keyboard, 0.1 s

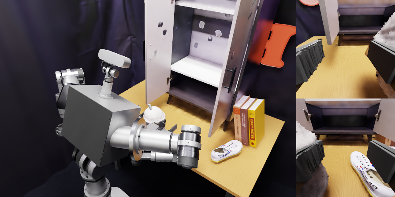R 126 856 981, 63 10 77, 78 0 -63, 70. L -41 862 1124, 67 11 73, 74 1 -67, 70. Base. Camera 1033, 0 56 83, 100 0 0

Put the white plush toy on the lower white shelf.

R> z2 B 0 -5 0.0
